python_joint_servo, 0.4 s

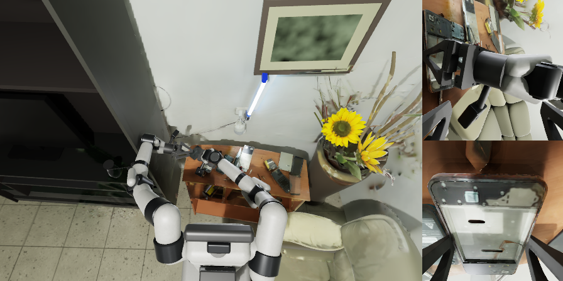R joints -29 0 -47 -72 -83 -14 -80, 519 47 29, 26 -14 -96, 48 88 0, 69. L joints -44 31 -30 -53 39 64 -87, 496 156 169, -4 -95 -30, -24 -28 93, 88. Camera -126 7 1279, 53 2 -85, 2 -100 -2
right.servo_j([-0.503, 0.005, -0.812, -1.259, -1.448, -0.242, -1.398])
right.gripper.move(0.069)
left.servo_j([-0.768, 0.545, -0.519, -0.933, 0.676, 1.115, -1.518])
left.gripper.move(0.088)

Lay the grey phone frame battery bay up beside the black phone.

right.servo_j([-0.508, -0.020, -0.746, -1.188, -1.364, -0.340, -1.399])
right.gripper.move(0.058)
left.gripper.move(0.090)
